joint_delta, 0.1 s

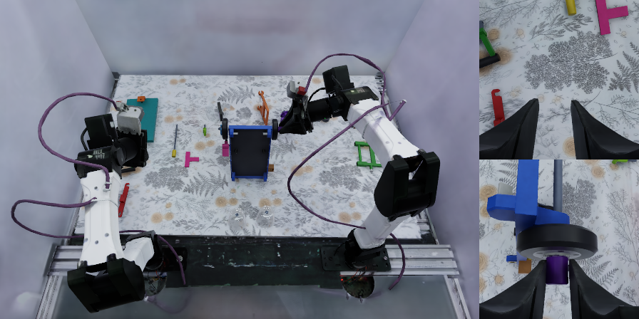R joints 13 95 84 -47 -63 -56, 332 -85 225, 3 91 -40, 100 -3 1, 17. L joints 13 57 59 -50 16 17, 256 326 202, 69 -12 -71, -17 -99 0, 25. Camera -194 36 937, 50 1 -86, 0 -100 -1

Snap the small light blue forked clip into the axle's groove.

R491563551465489465483 L500500500500500500501
